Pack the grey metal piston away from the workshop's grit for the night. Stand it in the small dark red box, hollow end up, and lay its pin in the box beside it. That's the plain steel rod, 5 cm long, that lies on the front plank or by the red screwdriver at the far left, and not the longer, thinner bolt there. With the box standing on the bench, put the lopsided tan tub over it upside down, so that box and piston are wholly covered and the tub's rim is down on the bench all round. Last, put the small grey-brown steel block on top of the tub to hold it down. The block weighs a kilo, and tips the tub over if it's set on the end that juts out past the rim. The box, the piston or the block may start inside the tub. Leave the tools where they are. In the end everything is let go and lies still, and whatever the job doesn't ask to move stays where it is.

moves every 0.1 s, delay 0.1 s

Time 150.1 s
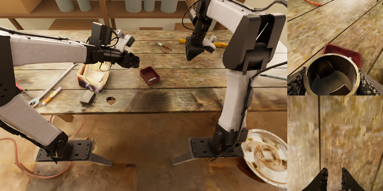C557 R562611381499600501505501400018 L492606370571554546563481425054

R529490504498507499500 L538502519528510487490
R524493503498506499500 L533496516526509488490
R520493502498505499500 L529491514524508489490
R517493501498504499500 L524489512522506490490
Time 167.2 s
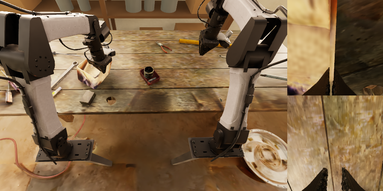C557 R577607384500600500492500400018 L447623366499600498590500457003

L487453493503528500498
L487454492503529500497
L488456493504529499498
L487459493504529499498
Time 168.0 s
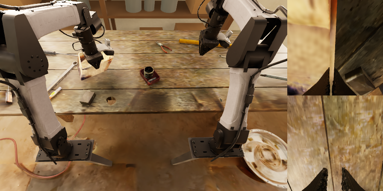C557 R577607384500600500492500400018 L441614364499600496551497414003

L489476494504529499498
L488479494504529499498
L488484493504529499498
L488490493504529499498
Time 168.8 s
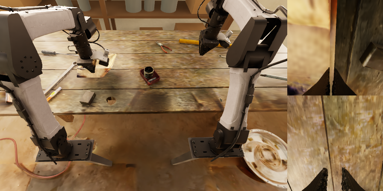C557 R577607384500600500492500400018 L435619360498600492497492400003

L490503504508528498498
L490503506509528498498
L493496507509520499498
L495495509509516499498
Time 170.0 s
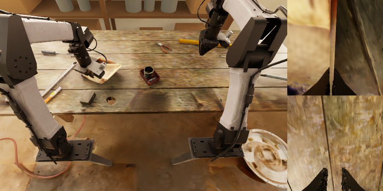C557 R577607384500600500492500400018 L431628361500600500459500409003

L499504496
L499505495
L498504495
L498503494
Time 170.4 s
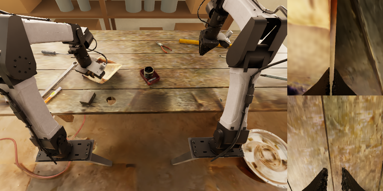C557 R577607384500600500492500400018 L432629362501600502458502409003

L498503494
L497502493
L497502493
L497502493
L497502493
L497502493
L497502493498500502530
L497502493498500502530
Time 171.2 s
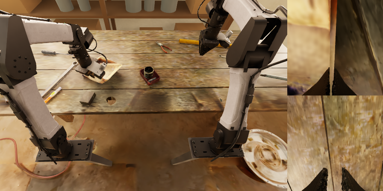C557 R577607384500600500492500400018 L432630362501600502458502409007

L497501494498500502520
L498498498
L499498499
L499498499
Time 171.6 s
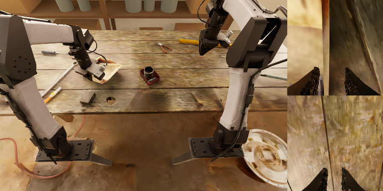C557 R577607384500600500492500400018 L431630361500600501458500409032

L500492500
L501486501500500499500
L502471504501500499500
L504457507503499498500
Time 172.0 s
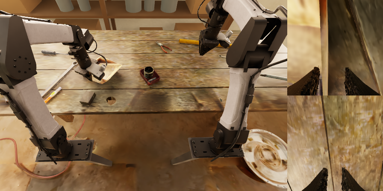C557 R577607384500600500492500400018 L431630361499600500458500409032

L507450504504496498500
L509450498505493499500
L513458493507487499500
L518465494511482499500
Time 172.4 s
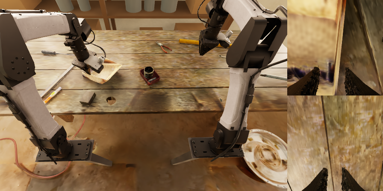C557 R577607384500600500492500400018 L432619364499600504461503408032

L521473496514477500500
L521481497515474500500
L521486503517472499500
L521487509520471499500
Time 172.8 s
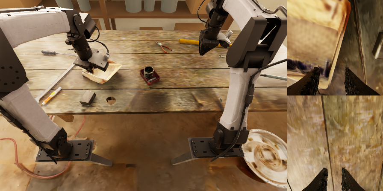C557 R577607384500600500492500400018 L438614360496599512476510403032

L520486512522470499500
L521485513523469498500
L521485513524469498500
L520486513525469497500
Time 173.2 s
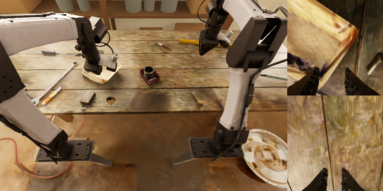C557 R577607384500600500492500400018 L446614358487596523501524403032

L520487513525469497500
L520487513525469497500
L520488514526468497500
L520492513525468497500
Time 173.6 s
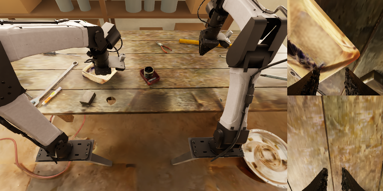C557 R577607384500600500492500400018 L452613358479592534520538410032

L519498512524468497500
L519503512523468498500
L519502513523470497500
L518497513523473497500
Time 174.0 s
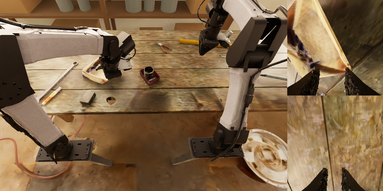C557 R577607384500600500492500400018 L459616358466584542542554427032

L515493513521476496500
L512493511518479497500
L508494508515482498500
L507496506513485499500
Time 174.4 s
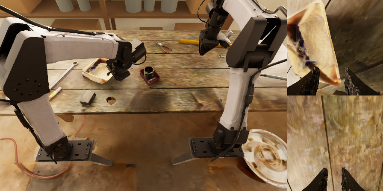C557 R577607384500600500492500400018 L463617359460579547554562443032

L507496504512486500500
L507496505511488500500
L506496505510489500500
L503495504508492500500
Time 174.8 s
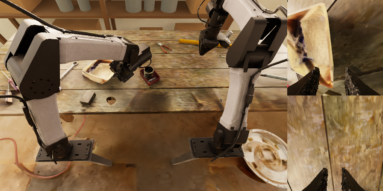C557 R577607384500600500492500400018 L465618360455575548560565453032

L501494504507494501500
L501493504506496501500
L502494505505497501500
L503494505505498501500
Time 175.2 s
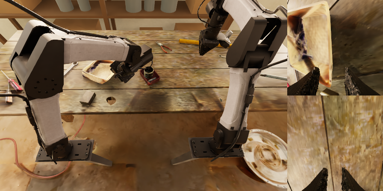C557 R577607384500600500492500400018 L465618359453574548562567458032

L503495505505498501500
L502495504504498500500
L501497502
L499498501
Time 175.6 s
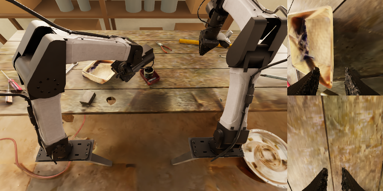C557 R577607384500600500492500400018 L466617360452572549562568461032

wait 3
L498503502
L497506504
L493513509
L490520513
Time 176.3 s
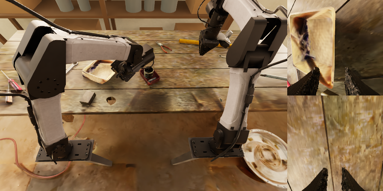C557 R577607384500600500492500400018 L466617361451572550562569462032

L486526517
L484527518
L488524518
L494517514
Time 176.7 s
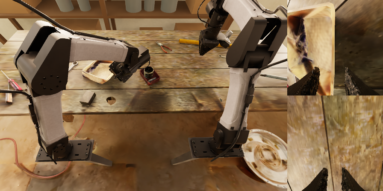C557 R577607384500600500492500400018 L461623364450572548562569462032

L497514513
L496513511
L494514510
L493515509
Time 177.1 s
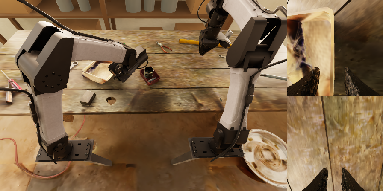C557 R577607384500600500492500400018 L460625366450572549562569462032

L494514509
L495514509
L494513508
L495511507
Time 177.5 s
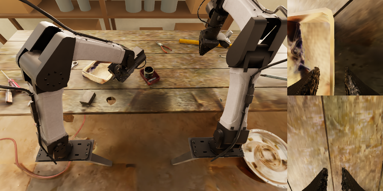C557 R577607384500600500492500400018 L459627368450572549562569462032

L496510505
L498508504
L498508503
L498508503
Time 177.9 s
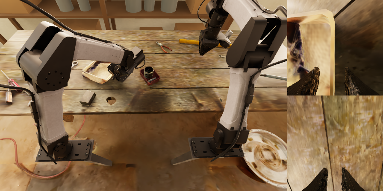C557 R577607384500600500492500400018 L458628369451571549562569462032

L498508502
L498506502
L500504502
L501502502
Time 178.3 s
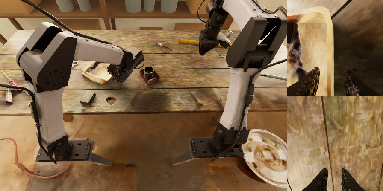C557 R577607384500600500492500400018 L457630369451571550561569462032

L502501501
hold
hold
hold
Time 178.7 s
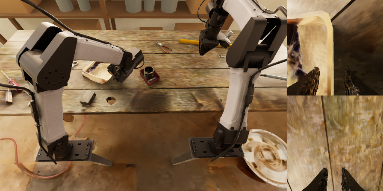C557 R577607384500600500492500400018 L458630370451572550562569462032

hold
hold
hold
L499500499500500501468
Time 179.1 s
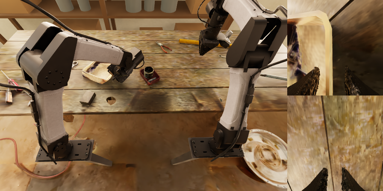C557 R577607384500600500492500400018 L458630370452572550562568461032

L500500499500500501468
L499500499500500501489
hold
hold
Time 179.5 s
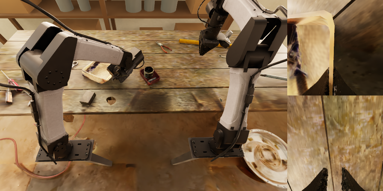C557 R577607384500600500492500400018 L458630370451572550562569462004

hold
L501495500
L501490500
L502475500500500499497
L502461501501499498497
L505446501504498494497
L506433503508496491497
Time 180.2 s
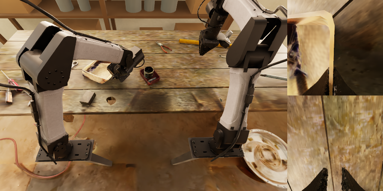C557 R577607384500600500492500400018 L458628369452574548562567460004

L508425503512493486497
L510421503515491482497
L511422502516490479497
L512426500515489478497
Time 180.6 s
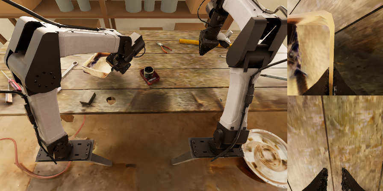C557 R577607384500600500492500400018 L462613371461577551574559469004

L513428500515489477497
L513428500515489476497
L512428499515489474497
L513426498516489473497
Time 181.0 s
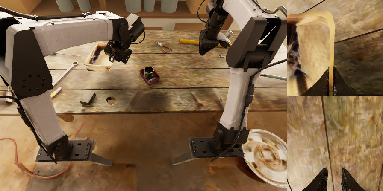C557 R577607384500600500492500400018 L466601372470579554586547480004

L514426498516489472497
L515427498516489471497
L516429498515489470497
L517431497515490469497
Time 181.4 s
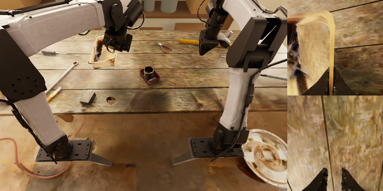C557 R577607384500600500492500400018 L471589373482579558596527494004

L517433497515491468497
L518433496515491467497
L520434498515492466497
L522433501517492464497
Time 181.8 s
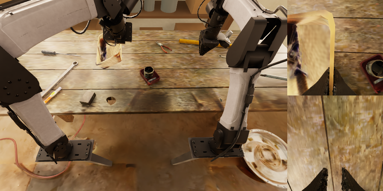C557 R577607384500600500492500400018 L475580373494579561600504504004

L524434502517493463497
L525435504518493462497
L526441504517494462497
L526447503516494462497
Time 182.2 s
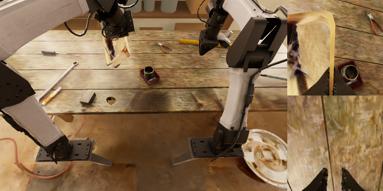C557 R577607384500600500492500400018 L481573373509575566597478512004

L527452504515495461497
L528452504516496460497
L529452505516497459497
L529451505517498458497
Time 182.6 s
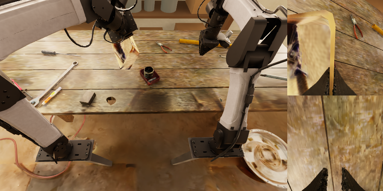C557 R577607384500600500492500400018 L486575373522570568587455518004

L530451506517499457497
L530451507518499456497
L531452507518500455497
L532452507518501455497
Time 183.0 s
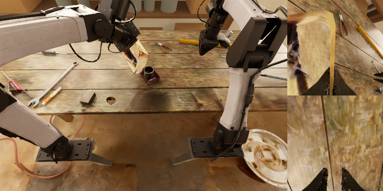C557 R577607384500600500492500400018 L492581373536561570571433522004

L532452508518503454497
L535448508519504452497
L535449508519506452497
L533451508518506456497
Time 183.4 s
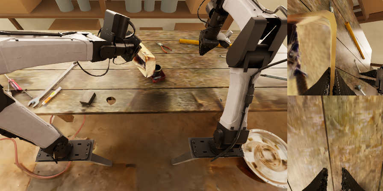C557 R577607384500600500492500400018 L497589373549549572550417523004

L530452509517506461497
L526451508516506465497
L521449506516506469497
L518448504516505472497
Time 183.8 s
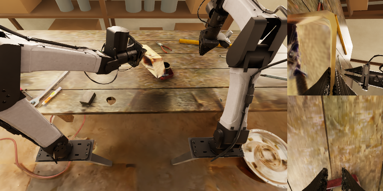C557 R577607384500600500492500400018 L503594375560536572530407521004

L515449503516505475497
L513450502515505477497
L512449502515505479497
L511451501514504480497
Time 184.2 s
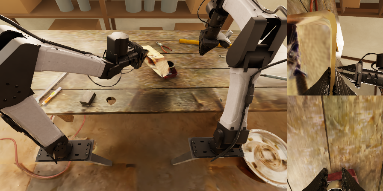C557 R577607384500600500492500400018 L506596375564528571520404520004

L511453501514504480497
L510454500514504481497
L509453500513504483497
L507451499513504485497
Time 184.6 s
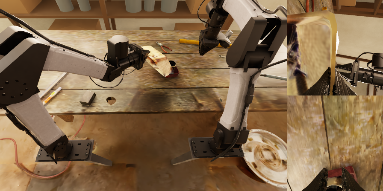C557 R577607384500600500492500400018 L507597376566523571514403519004

L506450500513504486497
L506451500513503487497
L506451500513503487497
L505453500513502488497
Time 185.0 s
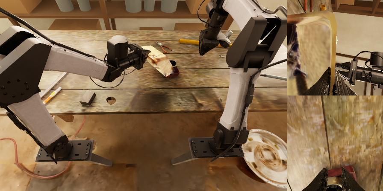C557 R577607384500600500492500400018 L508595375568521570511402519004

L504456500512502489497
L502462501511501491497
L501469501509500493497
L500475501507499495497
